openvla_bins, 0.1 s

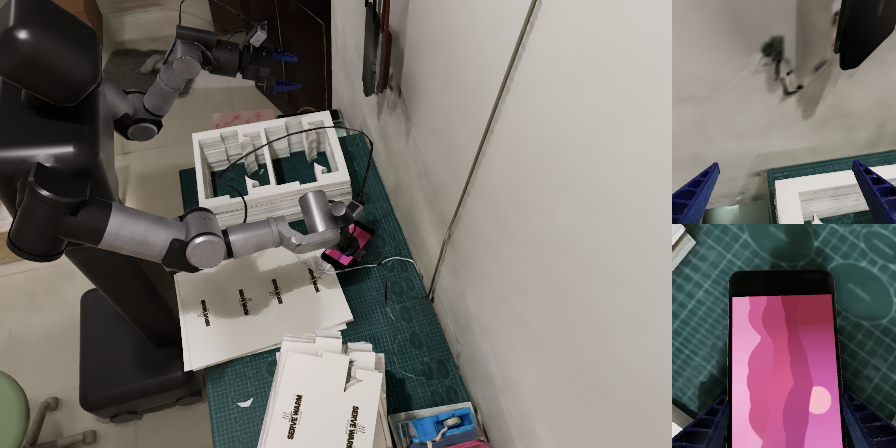R 29 64 1365, 26 19 95, 81 50 -32, 78. L -106 -408 1313, 96 6 28, 11 83 -54, 103. Camera 1201, 0 -53 -84

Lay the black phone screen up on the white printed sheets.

129 127 128 129 129 128 91 128 128 128 128 128 128 255
